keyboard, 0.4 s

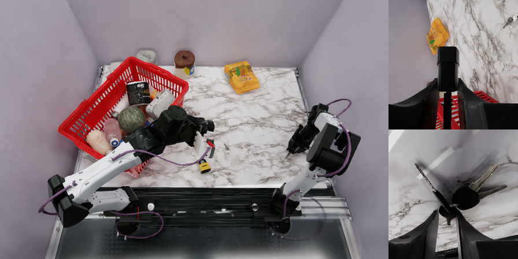R 482 952 411, 1 100 3, 78 1 -62, 25. L 42 685 386, 79 47 39, -20 80 -57, 24. Camera 973, 2 88 47, 100 -2 0

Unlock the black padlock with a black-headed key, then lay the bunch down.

R> r1 w1 x25 L> d1 r3 i12 e9 j7 x24
